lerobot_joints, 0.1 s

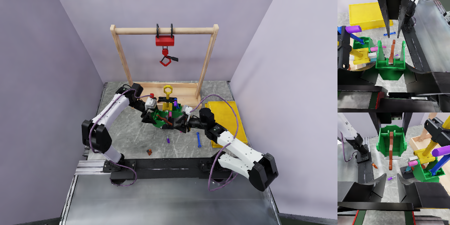R joints 34 55 34 2 -38 -8, 193 -49 218, 26 93 -26, 96 -29 -7, 34. L joints -22 92 83 -72 65 76, 230 67 244, -26 -86 -43, -96 26 6, 70. Camera -184 0 968, 53 -1 -85, -1 -100 0
{"right_j1.pos": 33.7, "right_j2.pos": 55.0, "right_j3.pos": 33.6, "right_j4.pos": 1.6, "right_j5.pos": -38.2, "right_j6.pos": -7.9, "right_grip.pos": 39, "left_j1.pos": -22.5, "left_j2.pos": 91.8, "left_j3.pos": 82.6, "left_j4.pos": -72.0, "left_j5.pos": 64.7, "left_j6.pos": 76.0, "left_grip.pos": 81}

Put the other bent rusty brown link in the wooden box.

{"right_j1.pos": 36.3, "right_j2.pos": 57.6, "right_j3.pos": 34.5, "right_j4.pos": 4.7, "right_j5.pos": -34.6, "right_j6.pos": -5.4, "right_grip.pos": 40, "left_j1.pos": -22.5, "left_j2.pos": 91.8, "left_j3.pos": 82.6, "left_j4.pos": -72.0, "left_j5.pos": 64.7, "left_j6.pos": 76.0, "left_grip.pos": 33}
